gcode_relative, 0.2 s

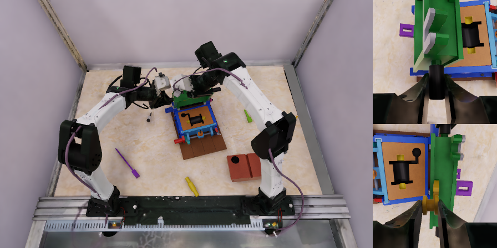R 380 -32 237, 17 55 -82, 90 25 36, 19. L 402 80 166, 26 -85 -47, -97 -24 -11, 19. Camera -159 -17 945, 49 3 -87, 0 -100 -3

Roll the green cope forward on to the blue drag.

T1 G91 G1 X1.1 Y-0.2 Z2.7 A0.3 B-0.5 C0.0 S0.0
T2 G91 G1 X0.0 Y0.0 Z0.0 A0.0 B0.0 C0.0 S18.1
